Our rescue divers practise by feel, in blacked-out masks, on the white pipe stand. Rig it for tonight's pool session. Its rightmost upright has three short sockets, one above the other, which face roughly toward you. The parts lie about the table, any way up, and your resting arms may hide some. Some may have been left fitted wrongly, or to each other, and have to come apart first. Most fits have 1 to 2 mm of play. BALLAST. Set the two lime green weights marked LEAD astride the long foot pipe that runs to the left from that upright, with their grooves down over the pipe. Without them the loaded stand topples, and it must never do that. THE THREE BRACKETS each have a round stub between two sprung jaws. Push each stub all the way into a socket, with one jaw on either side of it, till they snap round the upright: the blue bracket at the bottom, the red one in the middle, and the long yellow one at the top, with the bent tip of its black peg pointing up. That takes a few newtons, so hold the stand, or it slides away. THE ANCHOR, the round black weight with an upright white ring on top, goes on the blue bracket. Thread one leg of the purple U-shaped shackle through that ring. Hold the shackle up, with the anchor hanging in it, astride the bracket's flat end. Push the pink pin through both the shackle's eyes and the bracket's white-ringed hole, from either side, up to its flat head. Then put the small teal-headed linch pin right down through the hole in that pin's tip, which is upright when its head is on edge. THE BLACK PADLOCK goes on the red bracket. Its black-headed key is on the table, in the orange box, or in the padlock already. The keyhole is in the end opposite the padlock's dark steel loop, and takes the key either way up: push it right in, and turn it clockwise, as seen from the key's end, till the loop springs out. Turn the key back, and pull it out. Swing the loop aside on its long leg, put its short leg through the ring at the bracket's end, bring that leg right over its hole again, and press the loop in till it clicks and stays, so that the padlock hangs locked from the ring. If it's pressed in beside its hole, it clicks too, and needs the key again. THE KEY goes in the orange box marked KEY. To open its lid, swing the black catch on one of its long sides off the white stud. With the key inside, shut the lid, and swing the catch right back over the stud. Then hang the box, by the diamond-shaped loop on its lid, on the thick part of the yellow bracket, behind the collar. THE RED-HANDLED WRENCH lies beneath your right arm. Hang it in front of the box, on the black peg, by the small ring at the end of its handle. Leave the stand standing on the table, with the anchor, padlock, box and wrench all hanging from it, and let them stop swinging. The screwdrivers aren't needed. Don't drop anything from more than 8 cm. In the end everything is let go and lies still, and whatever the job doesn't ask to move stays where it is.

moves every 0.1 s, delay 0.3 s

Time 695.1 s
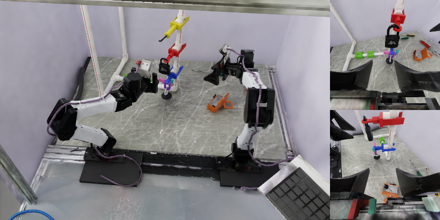C547 R556733523416521550551501586087 L484731516538514592592499462069

R523533480501498504500 L480517491486499505500
R518525483502499503500 L484515493489499504500
R517523486504498503500 L483515491488499504500
R516528485504498504500 L482518491486500505500
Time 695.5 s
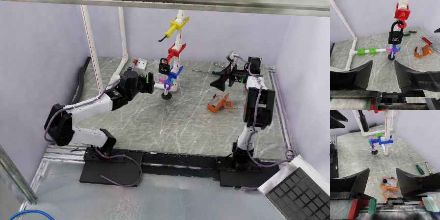C547 R564741520418521553555503584087 L479731514537521591593498463069

R521537484503499505500 L477517490485499506500
R516531486501500505500 L483514491488499504500
R513530486503499505500 L482516488487500505500
R512530486504499505500 L480518487485500505500
